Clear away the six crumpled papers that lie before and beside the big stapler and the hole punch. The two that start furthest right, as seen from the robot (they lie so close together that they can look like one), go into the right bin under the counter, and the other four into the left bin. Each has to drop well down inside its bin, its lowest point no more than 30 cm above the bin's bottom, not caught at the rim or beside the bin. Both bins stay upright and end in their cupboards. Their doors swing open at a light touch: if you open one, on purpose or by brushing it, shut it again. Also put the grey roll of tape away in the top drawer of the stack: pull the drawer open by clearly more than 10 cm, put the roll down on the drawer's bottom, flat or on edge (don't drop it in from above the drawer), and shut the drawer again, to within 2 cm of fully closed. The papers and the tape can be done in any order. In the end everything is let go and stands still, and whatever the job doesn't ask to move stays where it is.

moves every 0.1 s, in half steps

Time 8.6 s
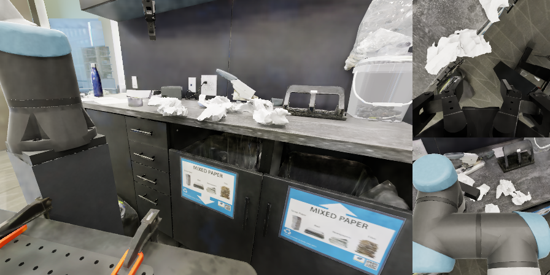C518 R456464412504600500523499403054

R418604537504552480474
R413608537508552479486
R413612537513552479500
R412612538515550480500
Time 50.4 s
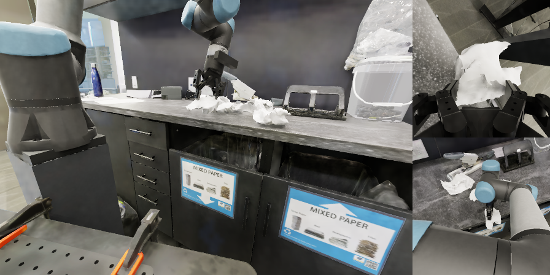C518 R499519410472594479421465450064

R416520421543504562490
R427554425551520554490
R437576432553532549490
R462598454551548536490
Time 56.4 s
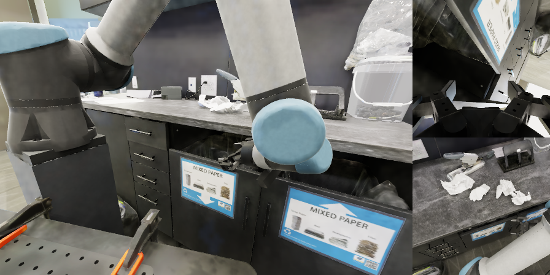C518 R523557380454536581433545441074

R574404431518458472500
R579402442517464475500
R587400454515470476500
R594398460514474476500
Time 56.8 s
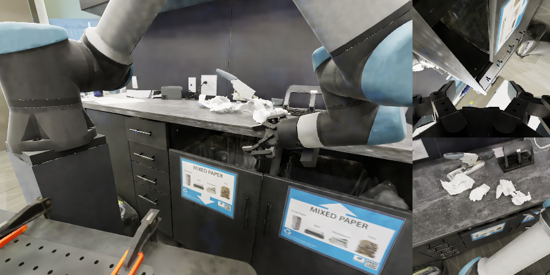C518 R538539370442537573456561434074

R600400475507480481500
R604404486502486486500
R603420509489498494500
R603432524478506501500
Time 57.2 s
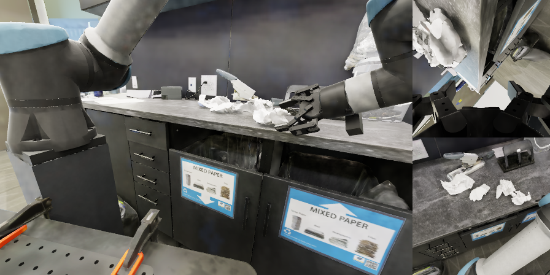C518 R556522368441543568465563431074

R592452533472514506500
R583462533474514505500
R559476528480514505500
R545482522485510505500
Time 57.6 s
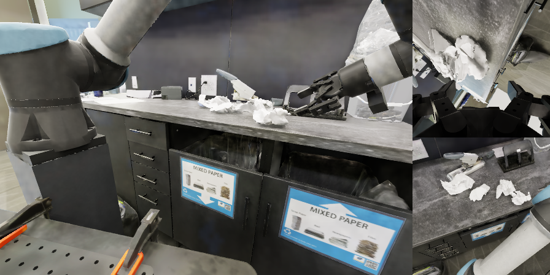C518 R570514374445551566457550425074

R523494512493506503500
R511500504
R502506499
R502506499
R502504499
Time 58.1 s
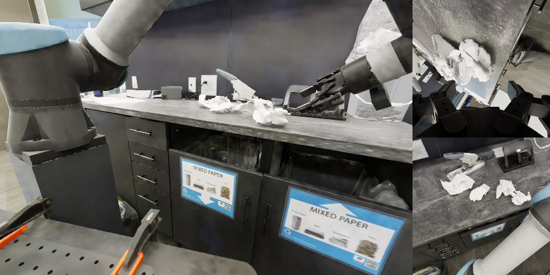C518 R572514375446553566456548425074

R500504500
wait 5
R490512511
R480524524
R465538544500502500500
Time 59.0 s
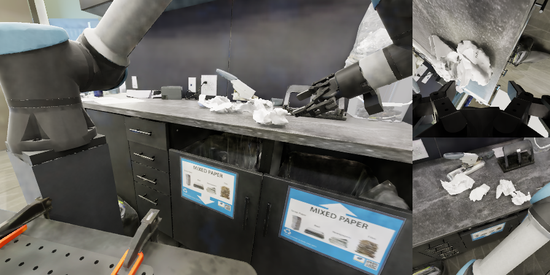C518 R570517377446552566455548425074

R457542555
R458538552499504498500
R465530544
R475520533
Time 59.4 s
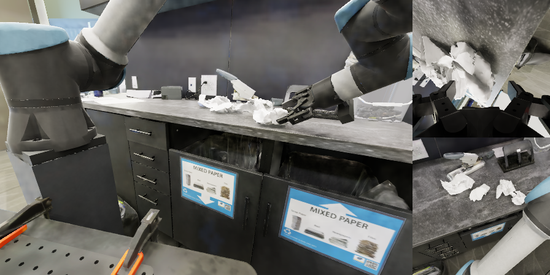C518 R563525386447552567454548426074

R477516528
R487506515
R494500507
R499494503
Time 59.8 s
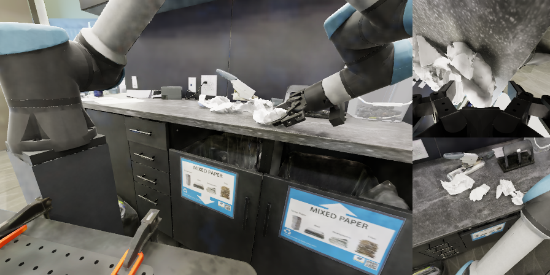C518 R561527389447552567454548426074

R499494503
R501496502
R501496502
hold
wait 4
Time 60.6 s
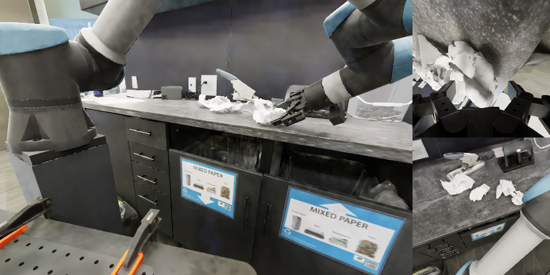C518 R561526389447553567454548425074

R500500500500500500460
R500500500500500500460
R500500500500500500460
R500500500500500500460
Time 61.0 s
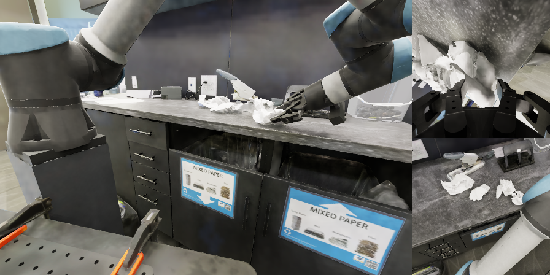C518 R561526389447553567454548425038

R500500500500500500460
R500500500500500500468
R500500500500500500473
R500500500500500500472
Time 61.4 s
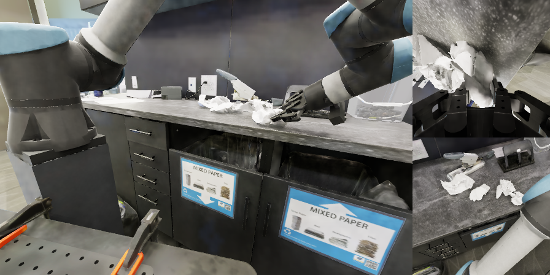C518 R561526389447553567454548425027

R500500500500500500472
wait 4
R500476500
R500452500
R500440500
R500446500
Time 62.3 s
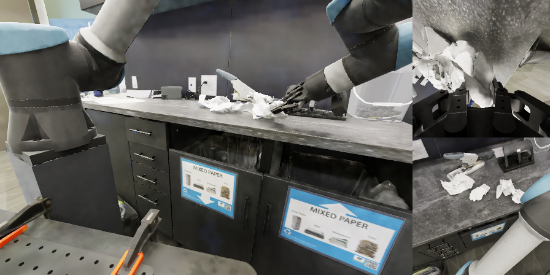C518 R561519389447553567454548425027

R500468500
R502486499
hold
hold
R505496478509498500490
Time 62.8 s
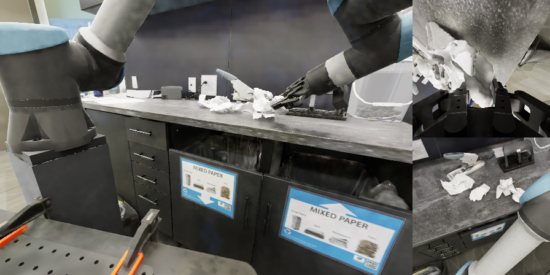C518 R560516389447553567454548425027

R508494455520498500490
R506504412529488491490
R503518385532480483490
R499536362528466474490
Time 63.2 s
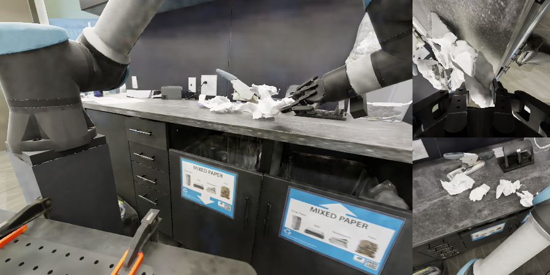C518 R561517373444544570465564431027

R500546358522462470490
R503560360513458466490
R507568365509458465490
R521586376496464467490
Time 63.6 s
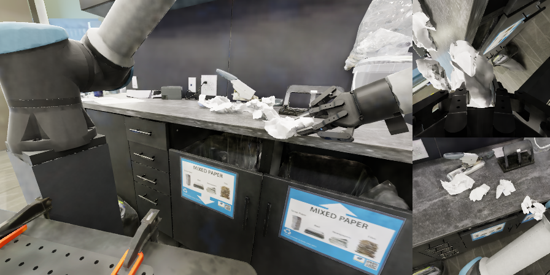C518 R562527348438552558497573432027

R532598385486472469490
R546608407475492474490
R552610422472504477490
R555600456474530490490
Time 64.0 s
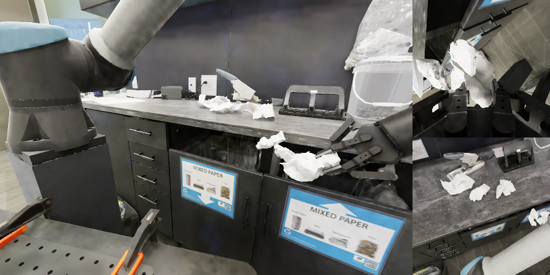C518 R571545332445570546512561422027

R551588482479546498490
R547570512489562509490
R544560524495562513490
R543548542505566522490
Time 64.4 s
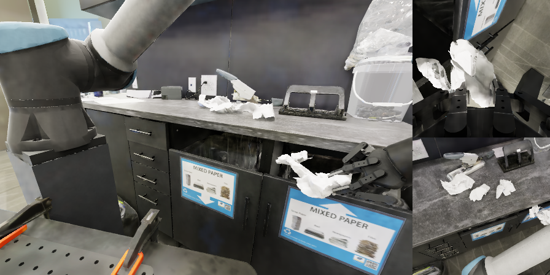C518 R581556334461572558480555419027

R543542553511568526490
R547536565521570532490
R549532570524568533490
R549526570527562536490
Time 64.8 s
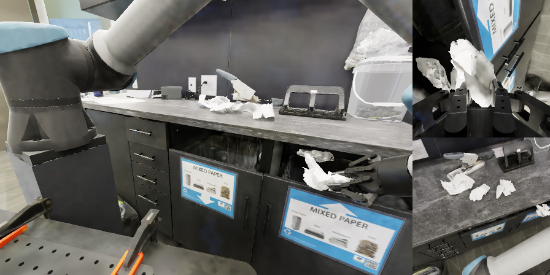C518 R590562346479557579439555444027

R547522566526556534490
R544518559526548534490
R540514554524542533490
R538512551521536532490
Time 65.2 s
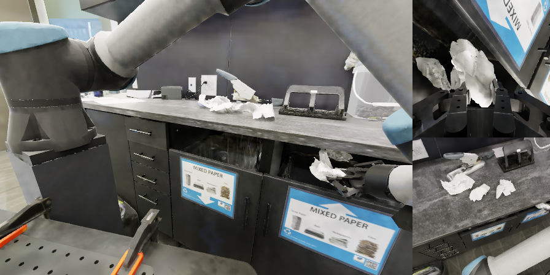C518 R598563356495541591415546475027

R536512552519532533490
R538514555517528534490
R539514557516526536490
R541516558516524536490
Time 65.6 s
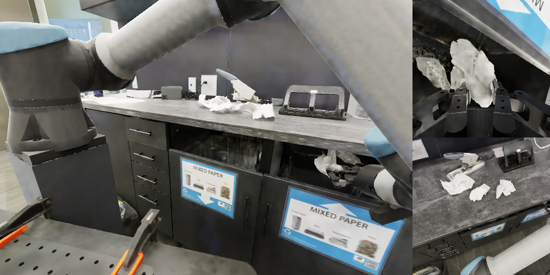C518 R606564366505531595404528495027

R540516561515522537490
R534516551511516530490
R526514543509512525490
R512512521504506514490
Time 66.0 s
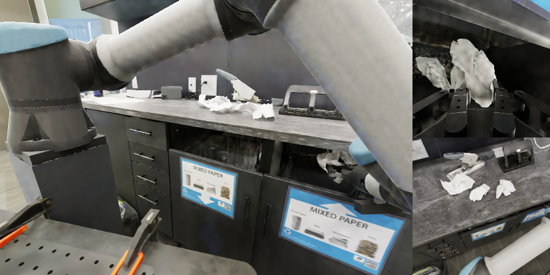C518 R611566375509525596401511507027

R505508511503502507490
R498506501
R500506500
R497508499
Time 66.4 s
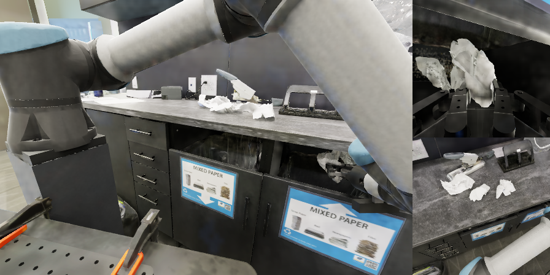C518 R612566376509525597401509507027

R497506499
R498504501
R498504501
hold
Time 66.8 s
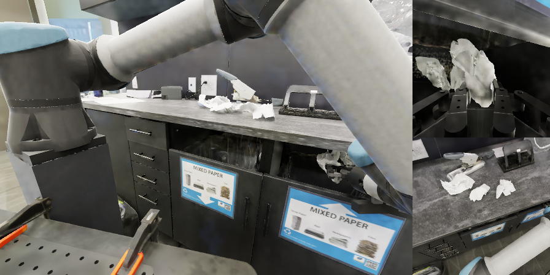C518 R612566376509524597401509507027

hold
hold
R500500500500500500540
R500500500500500500540
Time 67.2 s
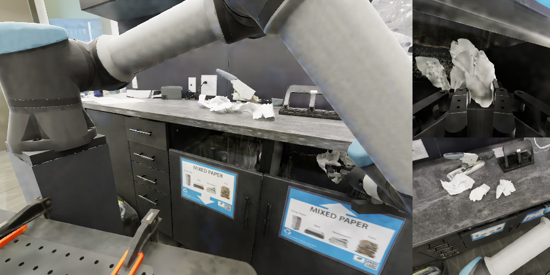C518 R612567376509524597401509507031

R500500500500500500540
R500500500500500500540
R500500500500500500538
R500500500500500500527
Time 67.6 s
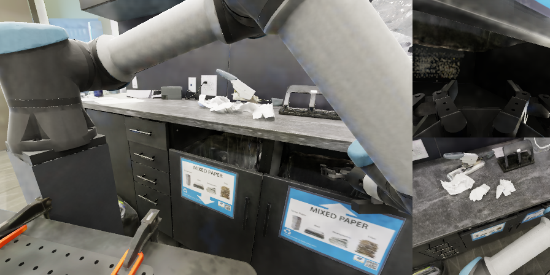C518 R612567376509524597401509507075

R500500500500500500515
hold
hold
hold
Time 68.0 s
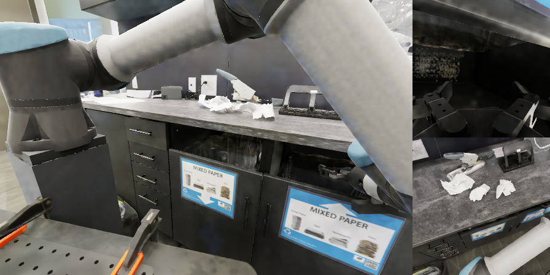C518 R612567376509524597401509507085

hold
R476500491500504504487
R455500483500506509487
R414488471497510519488
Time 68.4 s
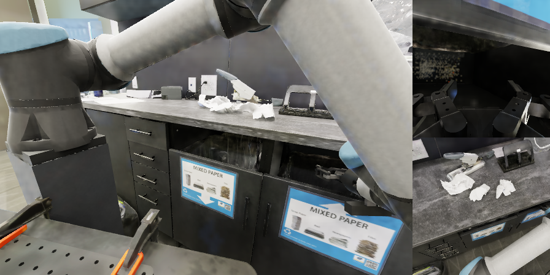C518 R606567374510525596401505510071

R394476464494510525500
R373458465489514534500
R372446470485516535500
R372434479483522540500
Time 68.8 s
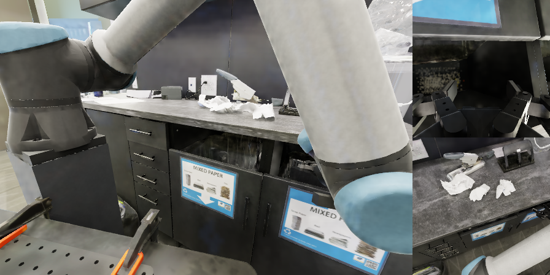C518 R583561369513534593403484519071

R378426482481526541500
R389416497483538545500
R397408509486546546500
R414404532488550542500
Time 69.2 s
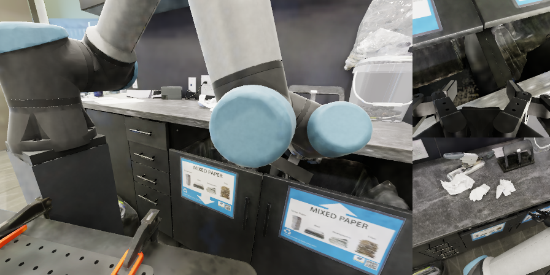C518 R562546370522548585419461543071

R424404545488550536500
R435410564489548529500
R438412576489546525500
R443420593493540519500
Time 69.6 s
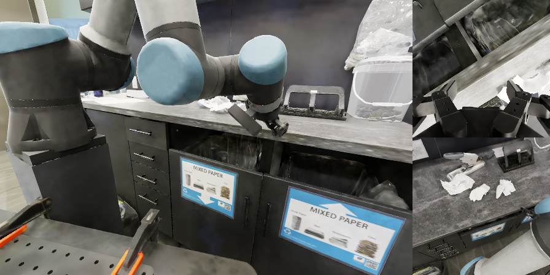C518 R551532379534558574441452565071

R446424603493536514500
R449432611500530509500
R451432614501526508500
R458442602505520506500
